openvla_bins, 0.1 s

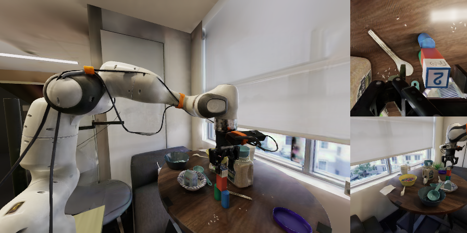R 207 225 464, 2 100 8, -94 4 -34, 67. Camera 403, -2 -100 -7

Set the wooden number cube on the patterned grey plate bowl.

128 128 128 128 128 128 73
